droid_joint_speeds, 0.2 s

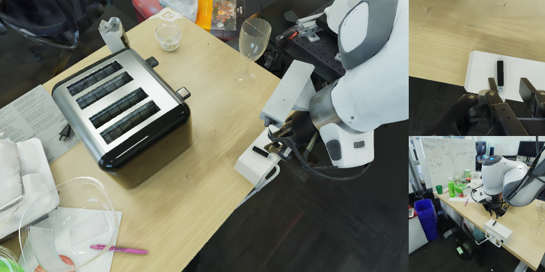R joints 26 26 -7 -122 -26 144 -67, 554 133 143, 10 -31 -95, -96 -28 -1, 33. Camera 831 204 632, -30 -34 -89, -75 66 1

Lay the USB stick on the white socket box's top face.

[0.02, -0.11, 0.02, 0.00, 0.03, -0.11, -0.02, 0.62]
